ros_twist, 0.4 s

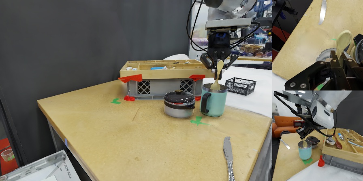R 436 -42 158, -21 54 -82, 94 34 -1, 10. Camera 323 564 304, 61 -72 -34, -77 -64 -4

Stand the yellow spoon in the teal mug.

twist: {linear: {x: 0.005, y: -0.013, z: -0.065}, angular: {x: 0.00, y: 0.00, z: 0.00}}
gripper: {position: 0.000}
